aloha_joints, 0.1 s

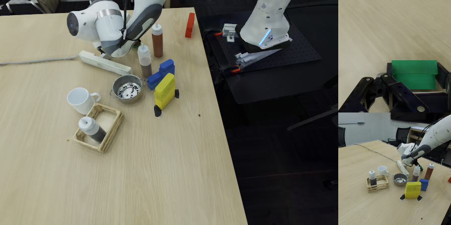R joints 26 69 -37 -76 2 104 -47, 573 -139 27, -52 -52 -68, -70 71 -1, 63. Camera 548 592 621, -10 -44 -89, -98 21 1
[0.446, 1.205, -0.638, -1.325, 0.040, 1.810, -0.828, 0.72]

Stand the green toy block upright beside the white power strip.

[0.447, 1.185, -0.642, -1.339, 0.038, 1.806, -0.836, 0.27]
